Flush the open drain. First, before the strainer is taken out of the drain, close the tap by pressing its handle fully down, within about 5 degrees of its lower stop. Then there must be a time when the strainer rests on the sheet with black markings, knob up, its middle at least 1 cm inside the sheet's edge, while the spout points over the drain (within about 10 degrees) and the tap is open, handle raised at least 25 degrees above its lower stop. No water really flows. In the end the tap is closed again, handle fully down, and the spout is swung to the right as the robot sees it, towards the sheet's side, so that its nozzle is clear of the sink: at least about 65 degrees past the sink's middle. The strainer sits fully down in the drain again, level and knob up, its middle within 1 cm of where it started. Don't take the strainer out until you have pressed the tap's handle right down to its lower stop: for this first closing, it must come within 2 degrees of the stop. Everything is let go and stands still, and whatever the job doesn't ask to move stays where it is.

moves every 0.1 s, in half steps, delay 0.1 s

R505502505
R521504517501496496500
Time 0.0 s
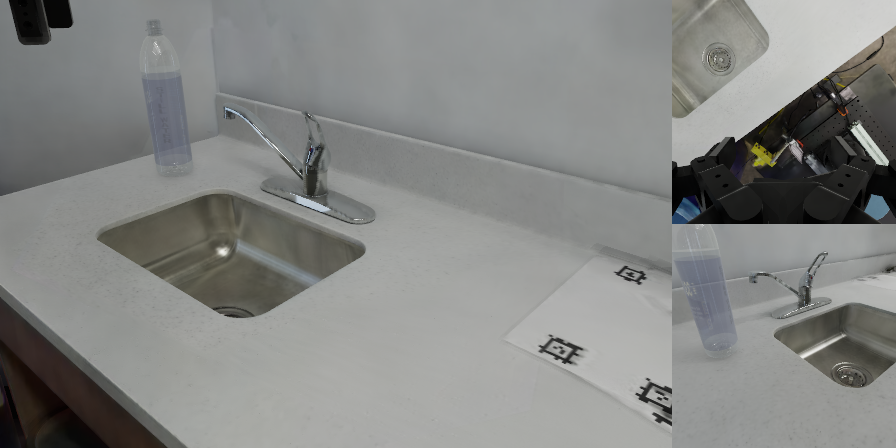C526 R445518376500600502521502402085

R545510537502492490500
R566516560503488486500
R582524580504486482500
R592530601504484480500
R597536616507482477500
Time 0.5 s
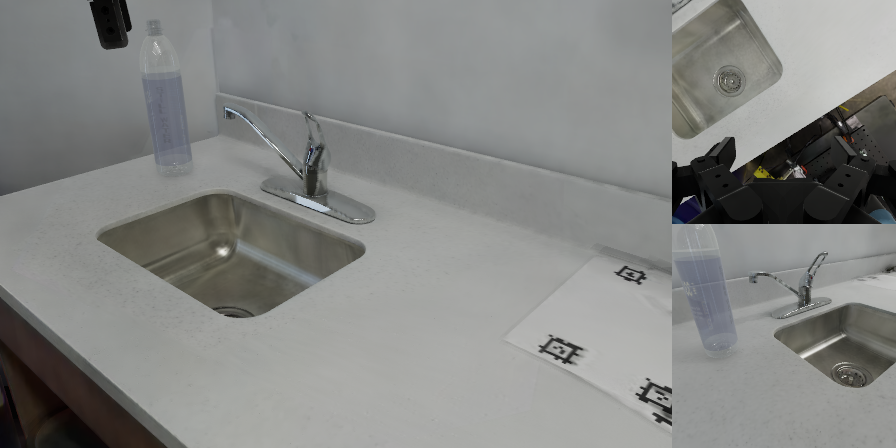C526 R460522390512599506530502405085

R595544632507480477500
R591550644508480475500
R580556653508480473500
R567560659510480474500
R552564657512480474500
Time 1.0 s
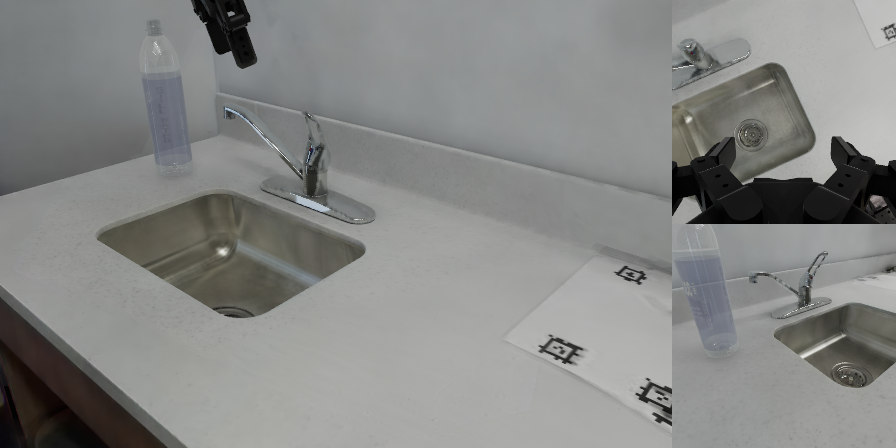C526 R480532423531594516544501410085

R538566650512482476500
R523566641511482478500
R511562625511484480500
R502556609510486484500
R497548587507490487500
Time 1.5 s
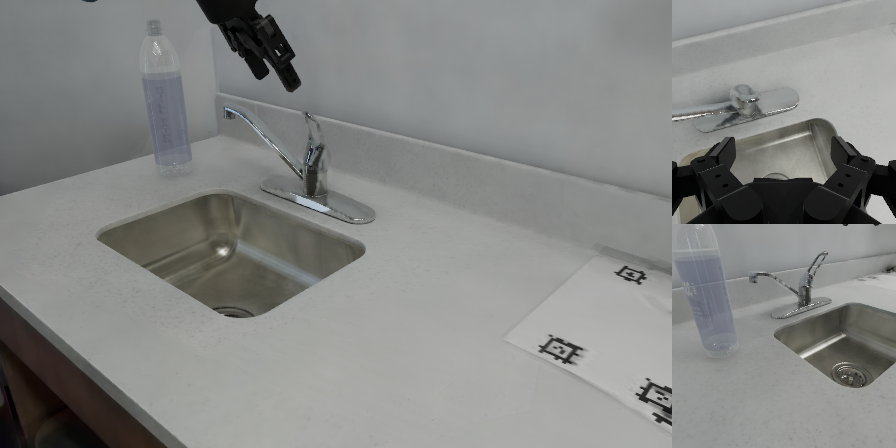C526 R486546455544585530556500417085

R495540567504492491500
R495526540503494495500
R496514518
R497508503
R498508500
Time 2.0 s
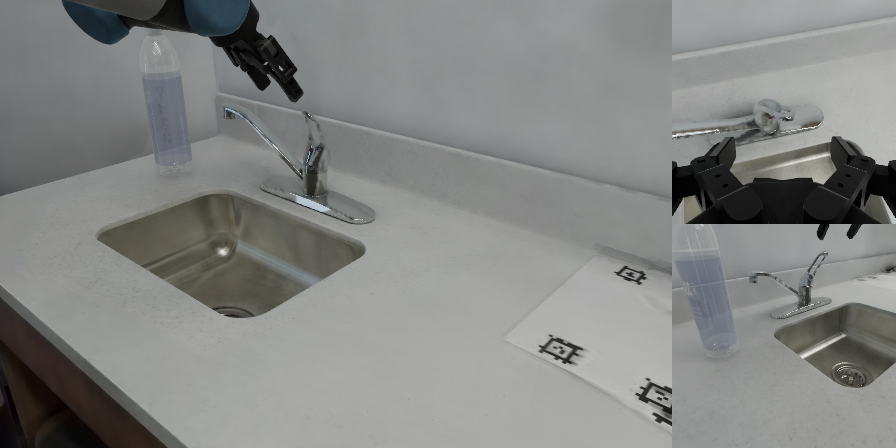C526 R486550463546582534559500419085

R498508500
R498506500
hold
hold
hold
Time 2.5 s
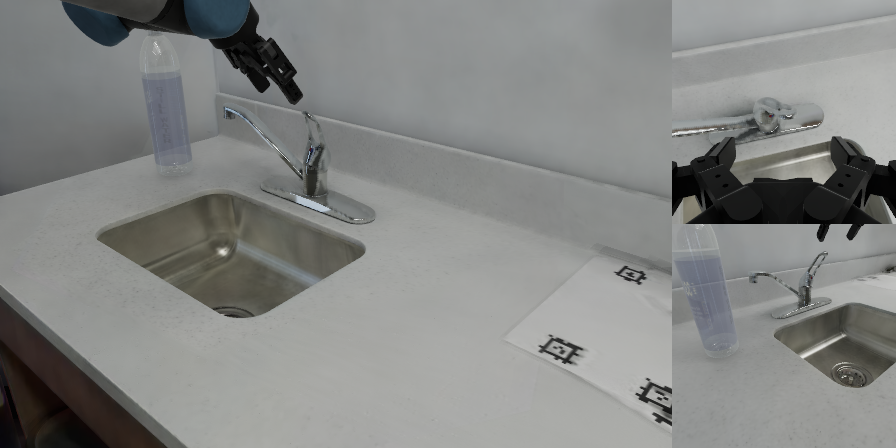C526 R485551463546582534559500420085

hold
R507500504503500497460
R513500507504500493460
R518502510506500491460
R518502510506502491460
R520502511506502491460
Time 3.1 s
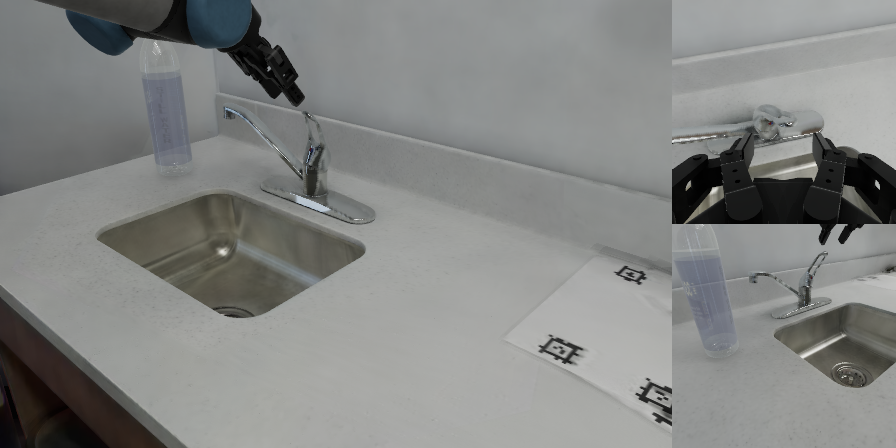C526 R488551465550579537559500420042

R521502509506500491460
R521502509506500491472
R521502509506500491487
R521502509506502493500
R519504508506500493500
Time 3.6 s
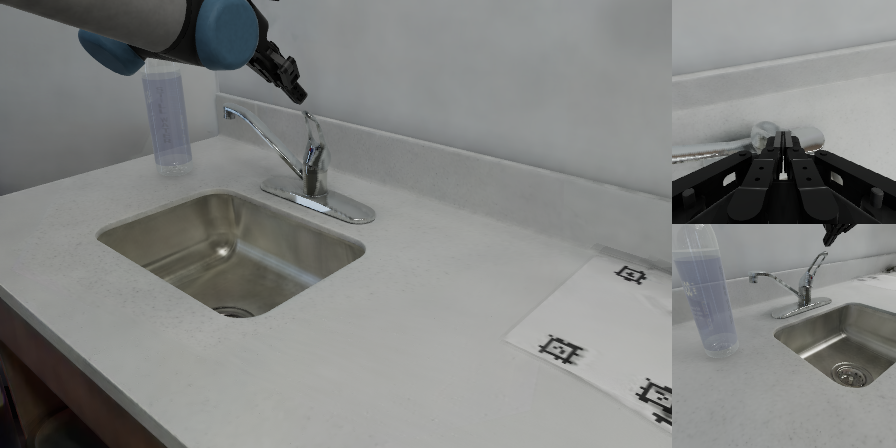C526 R492551468555573540559500420001

R519504508
R521506509
R521506509
R521506509500502498499
R518504510
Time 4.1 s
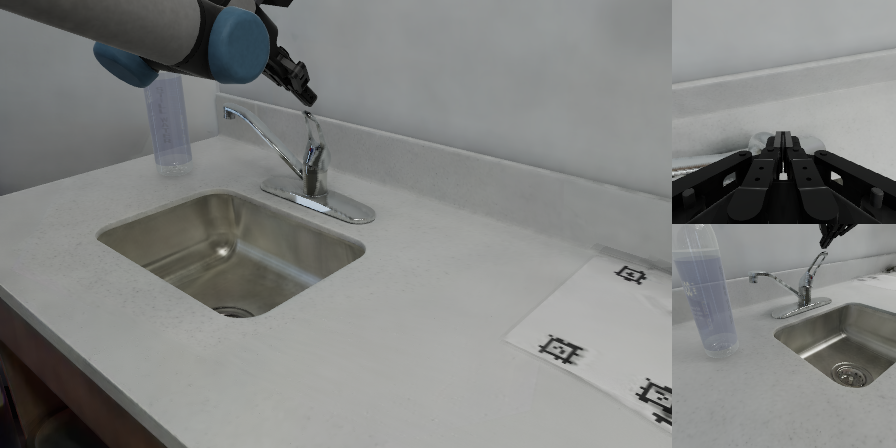C526 R496553470556572541559500420001

R518506510
R509508504
R502512498
R495512493
R492510490
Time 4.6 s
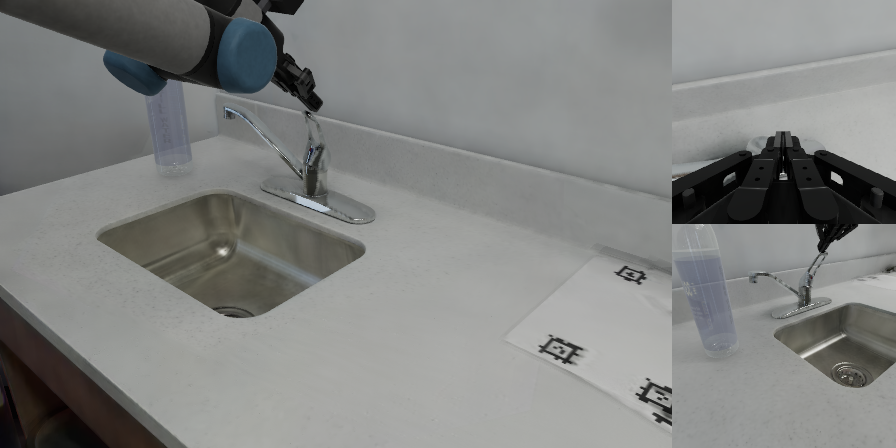C526 R497556471557571541559500419001

R489508487
R487504487
R487502487
R486502489
R484504488
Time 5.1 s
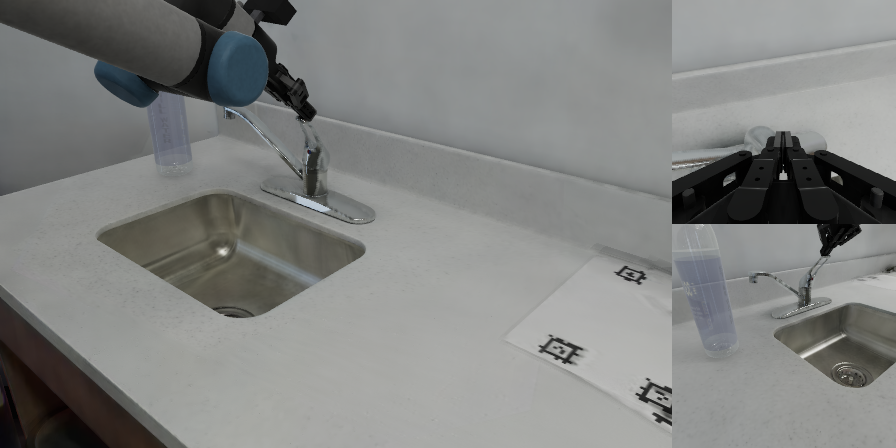C526 R494559468557571541559500419001

R485504486
R487504487
R487504487
R486504489
R487504487
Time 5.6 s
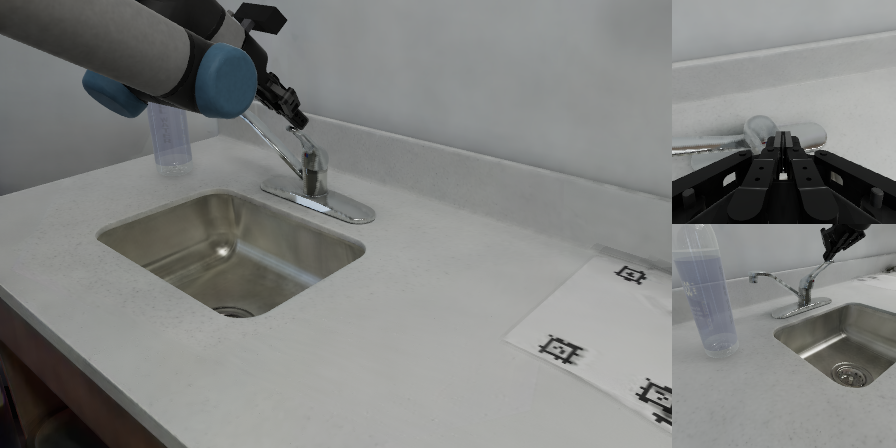C526 R491562466557571541559500419001

R488504489
R490504490
R492502492
R494500492
R495498495
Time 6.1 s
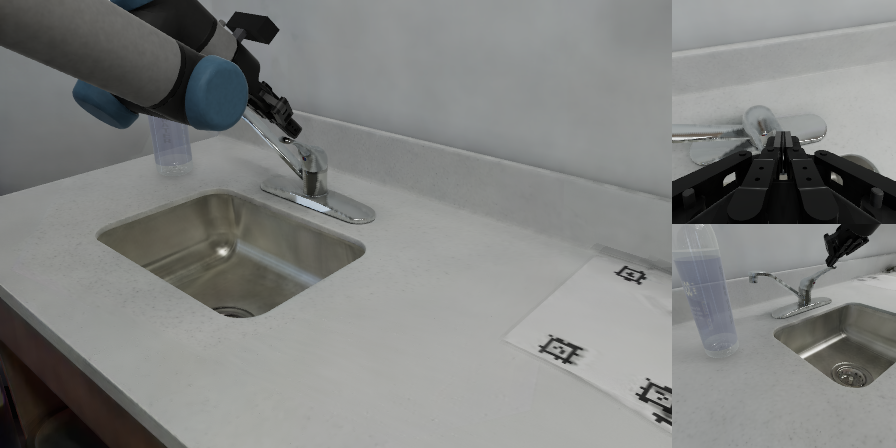C526 R489564464557571541559500419001

R493502494
R494504492
R500500500
R500500500500500500499
R495504493
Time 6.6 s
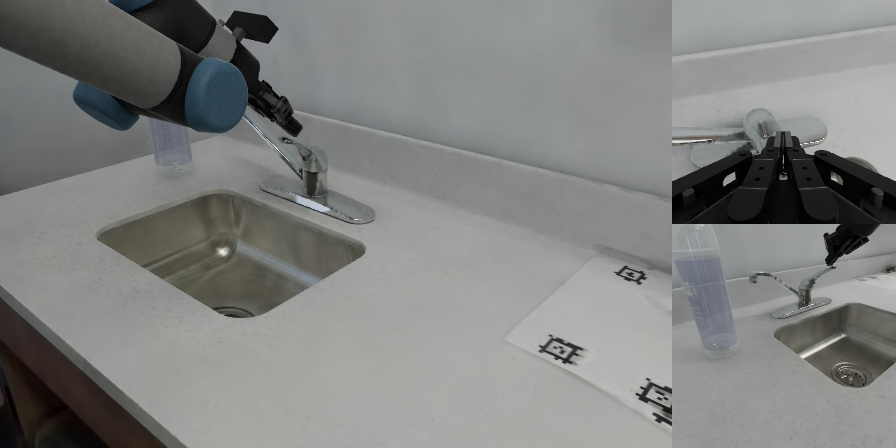C526 R489564464557571542559500419001

R497498495
R498490498
R498480498
R486466489
R476458480
